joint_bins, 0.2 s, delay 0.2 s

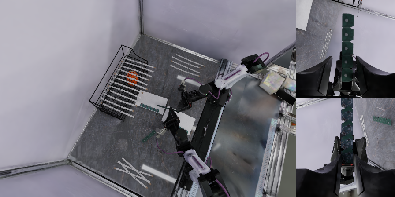R joints 49 71 21 39 5 100, 234 -5 190, 71 68 -19, -25 -1 -97, 23. L joints -43 77 21 44 -3 -100, 265 22 174, 74 -63 -22, 28 -1 96, 50. Camera 305 291 1142, 12 -28 -95, -91 -42 1

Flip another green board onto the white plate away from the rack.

130 120 131 110 132 118 0 133 115 134 93 123 136 176
